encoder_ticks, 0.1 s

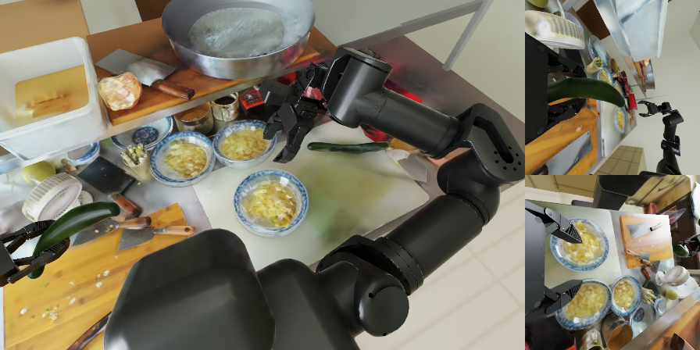R joints 47 -98 -68 -120 -46 47 75, 396 -275 219, 6 50 -86, 99 -17 -3, 79. L joints 61 87 49 -105 61 -16 -52, 425 269 178, 32 -90 -30, -94 -26 -21, 45. Camera -20 -46 819, 50 -24 -83, -44 -90 0
2581,931,1280,686,1529,2578,2900,79,2747,3036,2606,848,2738,1861,1455,45

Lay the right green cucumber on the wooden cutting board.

2597,982,1312,777,1615,2506,3007,79,2768,3045,2570,966,2718,1775,1376,0
